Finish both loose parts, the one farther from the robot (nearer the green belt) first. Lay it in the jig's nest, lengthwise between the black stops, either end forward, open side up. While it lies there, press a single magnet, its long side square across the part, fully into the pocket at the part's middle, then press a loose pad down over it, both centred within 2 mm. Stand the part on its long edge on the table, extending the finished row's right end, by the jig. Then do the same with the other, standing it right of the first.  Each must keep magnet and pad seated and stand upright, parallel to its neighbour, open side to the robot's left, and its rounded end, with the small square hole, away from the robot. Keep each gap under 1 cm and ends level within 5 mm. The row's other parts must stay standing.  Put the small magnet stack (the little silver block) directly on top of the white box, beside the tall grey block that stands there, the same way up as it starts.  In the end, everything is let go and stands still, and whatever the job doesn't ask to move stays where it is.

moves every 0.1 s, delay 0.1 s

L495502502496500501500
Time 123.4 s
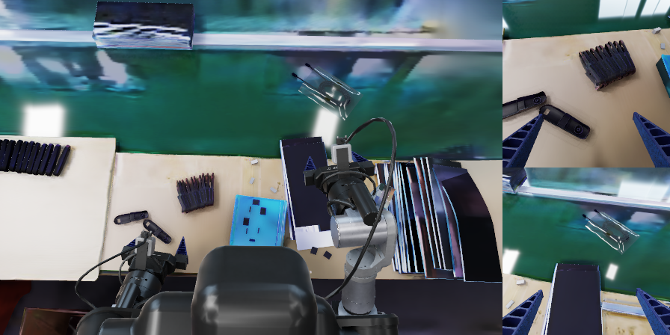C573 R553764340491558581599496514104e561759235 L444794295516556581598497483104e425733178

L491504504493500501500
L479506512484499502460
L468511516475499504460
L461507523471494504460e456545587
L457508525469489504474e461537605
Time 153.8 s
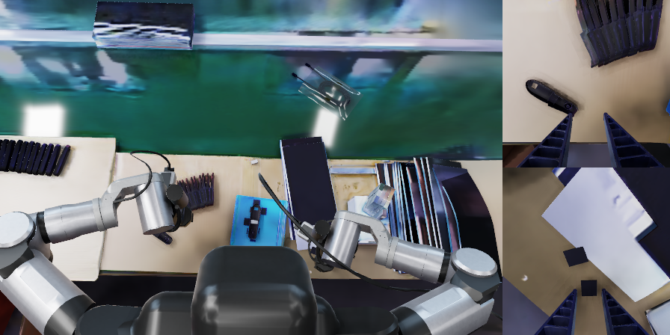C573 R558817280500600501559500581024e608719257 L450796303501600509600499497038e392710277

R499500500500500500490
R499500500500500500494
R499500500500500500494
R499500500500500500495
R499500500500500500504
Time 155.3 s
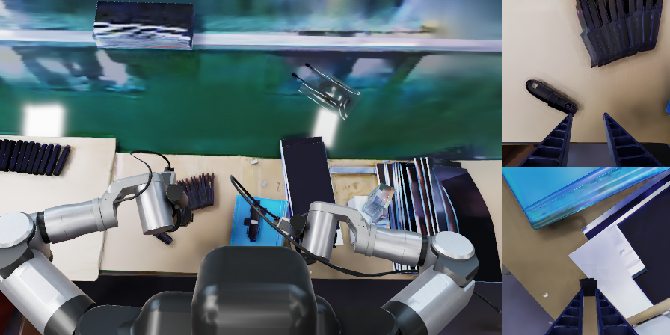C573 R543810287501600503547497588015e597723267 L450796303501600509600499497038e392710277

R449489524503486499504
R449492524502487499500
R449493524502487499490
R456496522503488499490e456492524
R461498520503490499504e461489520
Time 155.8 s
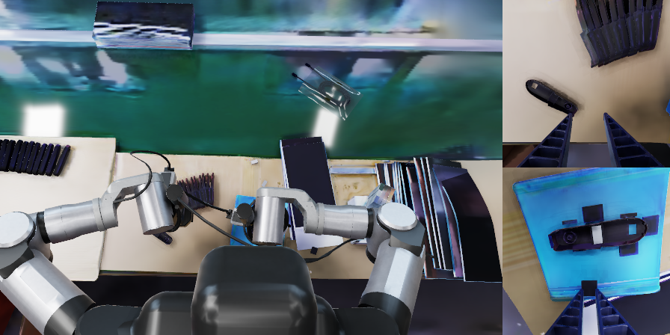C573 R516805299501600507523493597015e574727283 L450796303501600509600499497038e392710277

R475500515502493499500
R485501509501496499490
R495501504
R498500501500499500504
hold
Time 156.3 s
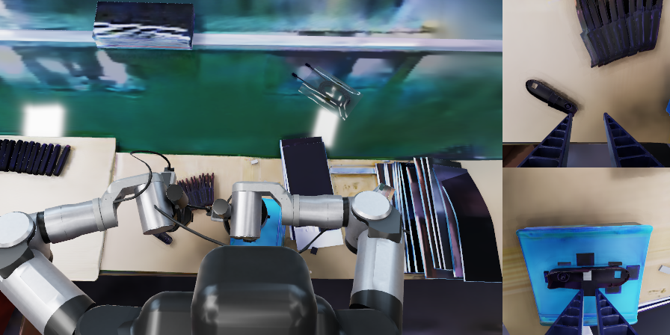C573 R506806304501600510514490599015e563725288 L450796303501600509600499497038e392710277

R500500500500500500490
hold
R501500500500500500504
R500503500
R499507500500500500490
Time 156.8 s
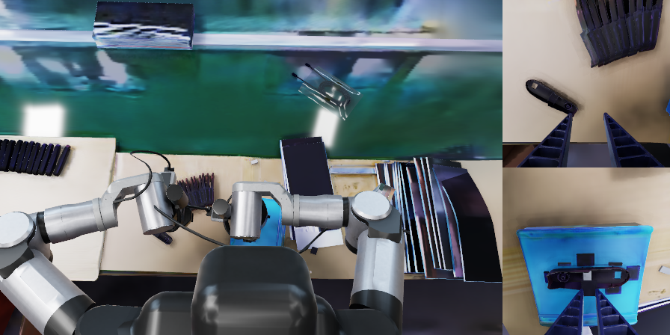C573 R506806304501600510514490599015e563725288 L450796303501600509600499497038e392710277

R499510499
R499511499
R500507500
R500503500500501500504
hold
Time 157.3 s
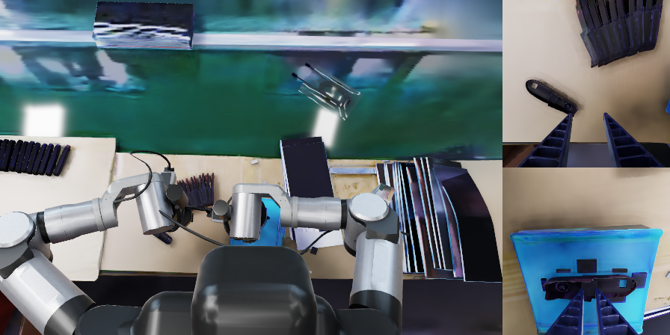C573 R506810304501600509514490599015e563726287 L450796303501600509600499497038e392710277

R499501499500500500490
R499501500500500500514
R500500500500500500508
Re501496502
hold
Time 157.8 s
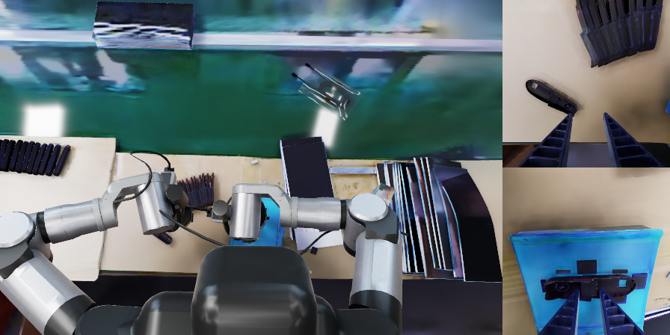C573 R506810304501600509514491599024e562727287 L450796303501600509600499497038e392710277

hold
hold
hold
R500496500
R500491499
R499492500
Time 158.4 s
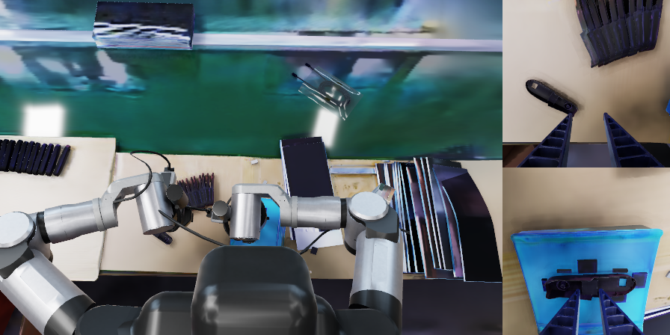C573 R506808304501600509514490599023e562725288 L450796303501600509600499497038e392710277

R498496501
R499499500500500500477
R499500500500500500477
R499504500500500500491
R500507500
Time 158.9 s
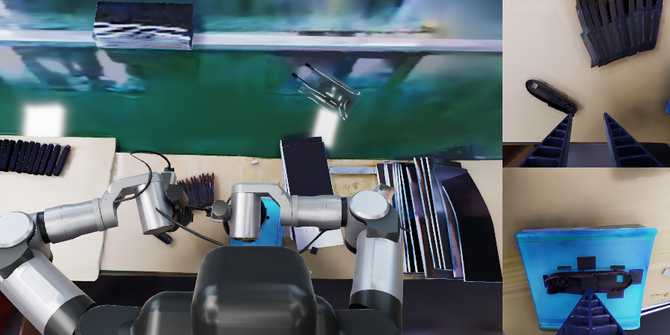C573 R506808304501599510514490598000e562725288 L450796303501600509600499497038e392710277

R500507499e499498501
R499505499e499497502
R500502501
hold
hold
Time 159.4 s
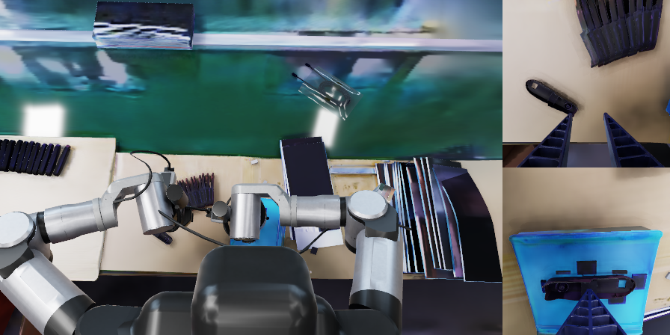C573 R506810304501600510514490599000e564724288 L450796303501600509600499497038e392710277

hold
R500498499
R500496499
R506488501500506502522
R513480503500512504522
R528477507501524508515 L507501500
R540476509502534511500 L513501500500501500500
R547479510504539512500 L530502500501503500500
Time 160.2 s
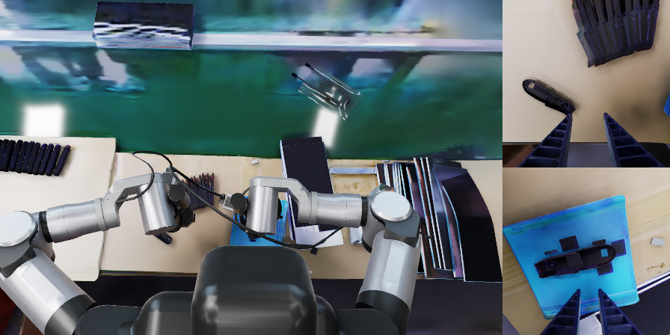C573 R517800307495599512548492587022e578721283 L453796303501600509600499496038e397712279

R547481510506541513500 L543504501501504500500
R550483511508542512500 L556505501500505500500
R550484511510542510500 L559505502500504500500
R547486510510539508500 L561505502500505500500
R544488509510536506500 L560506502501505501500
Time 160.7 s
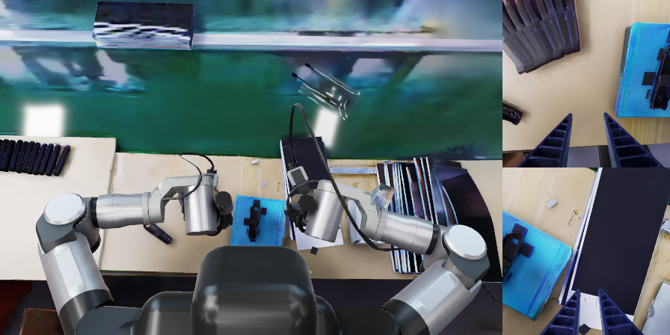C573 R543792314494594535597497525022e603716267 L482798302502600509599499488038e417720288

R531491506507525503500 L556507502501504501500e555513509
R518495502504514502500 L550508502500504501500e550510504
R508497502503507501500 L533507502
R502499500 L519505503
L507503502
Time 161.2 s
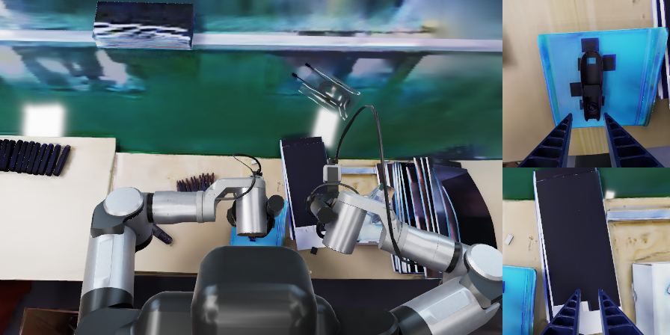C573 R553789316501590543600499498022e609714259 L504802302502600509599500483038e439725292

L502501502
hold
hold
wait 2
L500505501
L500511501
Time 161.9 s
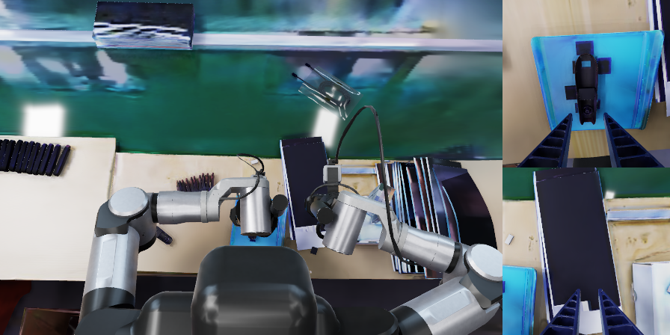C573 R553789315501590543600499498022e609714259 L505803303502600510599500483038e441726291

L500519500
L500524500
L499517499
L499509499
L500504499500500499479
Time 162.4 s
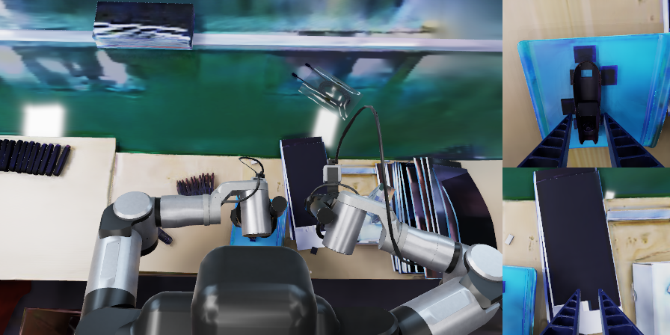C573 R553789315501590543600499498022e609714259 L505810303502600510599500483038e442728290

L500502498500499500479
L499501499500499500489
L500501499500500500491
L500501499500500500491
L499501499500500500491
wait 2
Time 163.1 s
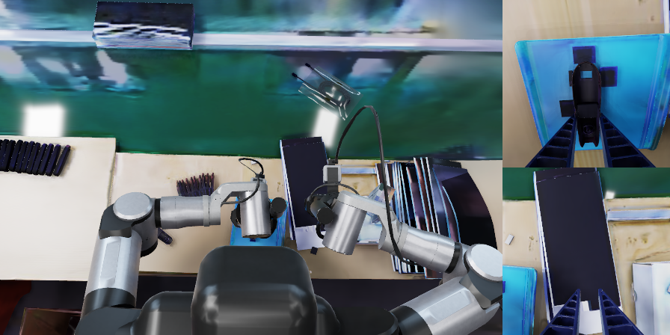C573 R553789315501590543600499498022e609714259 L505811303503599510599499483027e441729290

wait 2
L500499500
L500497500
R494499500500500502500 L499488501499500496490
R488498500500500504500 L498479502498500492490
R472496499500500508500 L496470508497499480490
R458494499501500512500 L495465510495498470490
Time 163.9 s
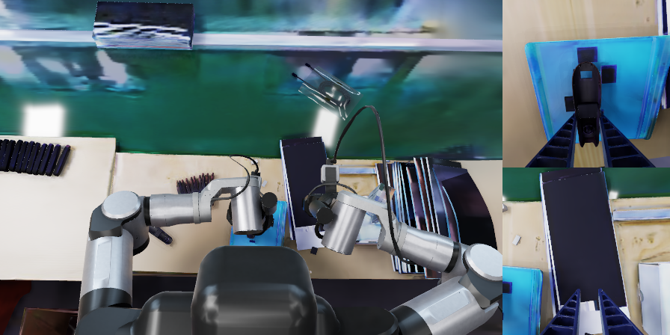C573 R549789315498590543600504498022e608715260 L504806304513599507598489484027e433728289

R446491499502500516500 L489468513494497463490
R442490500502501517500 L490471513494497458490
R440490499502500517500 L485478516495495460490
R440490499503500517500 L486484516495495464490e478525455
R465494498502500510500 L490492513497495479490e494521472
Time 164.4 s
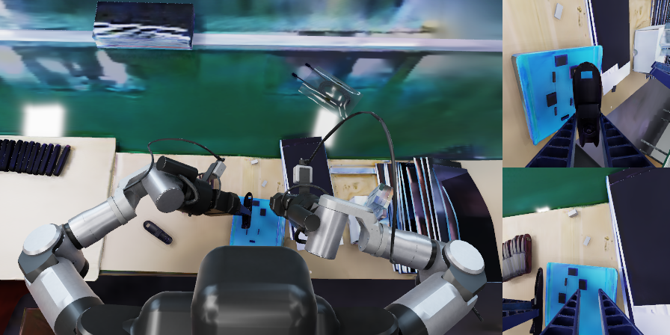C573 R517783316470582548594535498022e600726263 L499790309577563496563423491027e401731272

R471496497502500509500 L493496511498495486490
R460495499503501512500 L497491507499498485490
R465496496501500509500 L495497505499498492490
R480498498501500505500 L498499504
R492500501 L501497503
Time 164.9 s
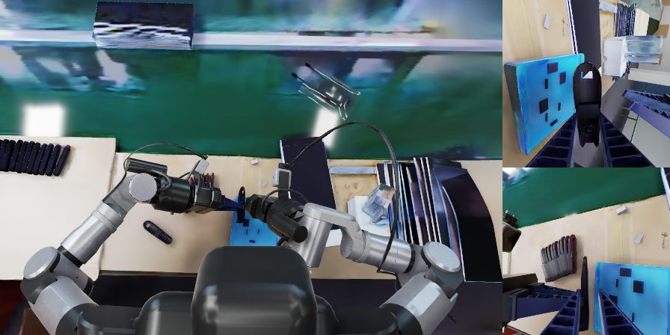C573 R502780316459575551587548499022e594733262 L497789311587549498549413497027e400737263

R498502499 L501497502
L501497502
L501497502
L501498501
L501498501
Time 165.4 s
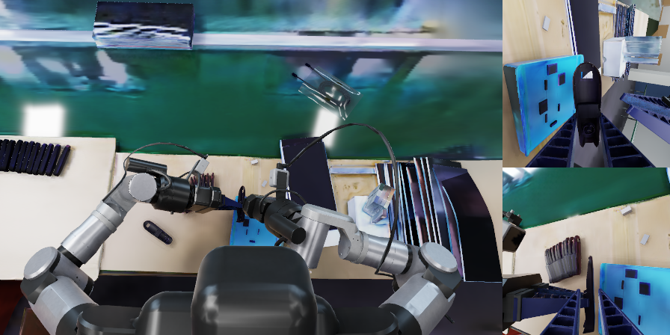C573 R501780316458575552587550499022e593734262 L497789312587549499549413497027e400737263

hold
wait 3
R499504502
R497509504
R494513506499500500500
R492515507
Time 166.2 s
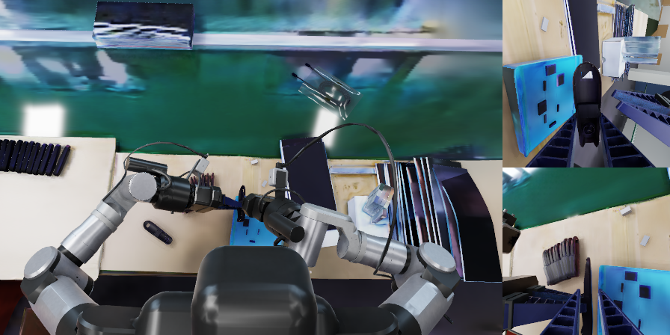C573 R500783317458575552587549499022e593735262 L497789312587549499549413496027e400737264

R494510506
R496505504
R497501502
hold
R499499500500500500478
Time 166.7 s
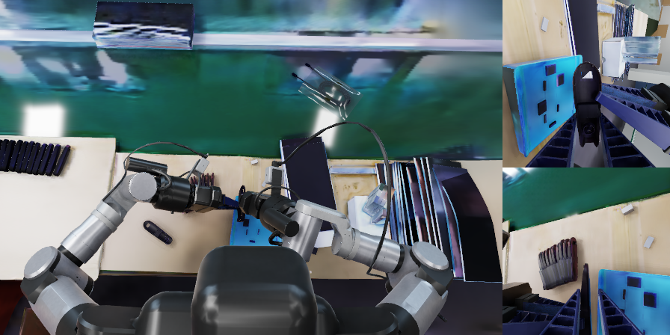C573 R499787319459575551587549498022e590737263 L497789312587549499549413496027e400737264

R499499500500500500478
R499499500500500500491
R499500500500500500494
R499500500500500500494
R500500500500500500494
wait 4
L500500500500500500516
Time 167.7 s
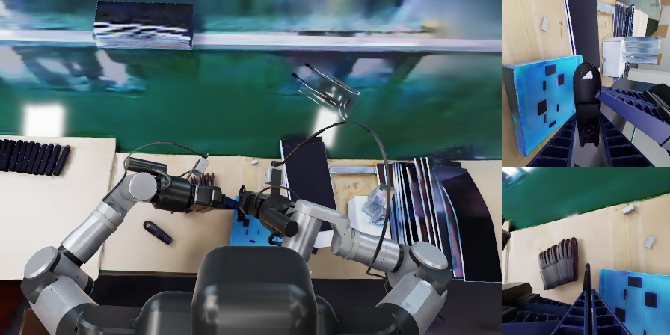C573 R498787319459575551587549498007e590737263 L497789312587549499549413496027e400737264

L500500500500500500516
L499500500500500500511
hold
hold
hold
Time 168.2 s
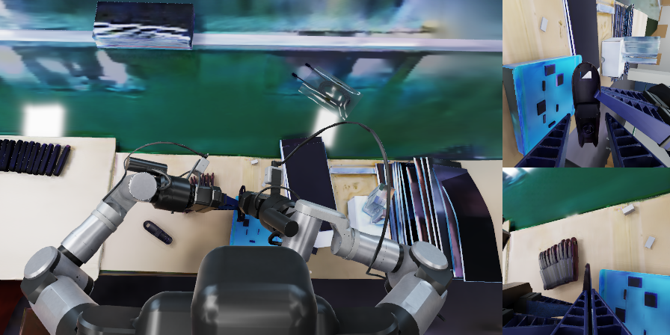C573 R498787319458575551587549498007e590737263 L497788312587549499549413496041e398736263

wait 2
L499500500
L492496500
L485493500
R499500501 L471496498499494507500
R499501501 L461500496498489513500
R491507508499500495494 L454508491498483519500
R491507507499500495494 L472508492498487513500
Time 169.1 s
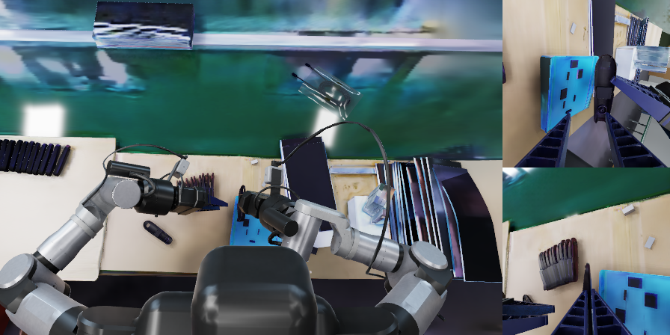C573 R498788320460576551588548498007e588737264 L482788312579561509561421506041e390729259

R488507510500499493494 L475509487497489514500
R494508507500500494494 L476509493497488513500
R482515517501499488494 L471510489495487515500e490485491
R487515514500500489494 L475510491495487513500e494493493
R478517519500499487494 L468511491494484516500
